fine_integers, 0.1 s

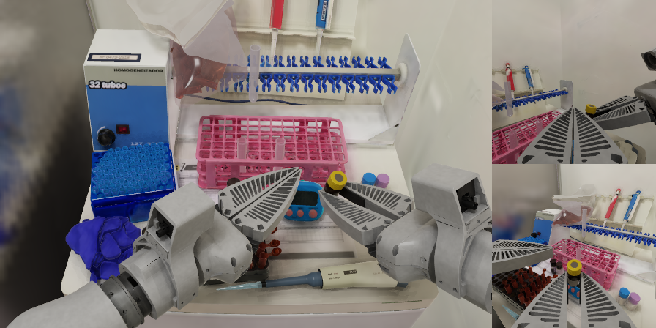R 603 -91 123, 76 49 -42, 54 -84 0, 21. L 604 -29 158, 66 -75 -5, -75 -66 0, 0. Camera 230 53 612, 66 -4 -75, -4 -100 2
60334,-9091,12317,-23261,-6747,-14768,2145,60431,-2895,15759,17656,-7948,16785,0

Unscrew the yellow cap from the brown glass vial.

60348,-9328,12073,-23405,-6578,-14740,1908,60331,-2839,15818,17761,-8097,16762,3996
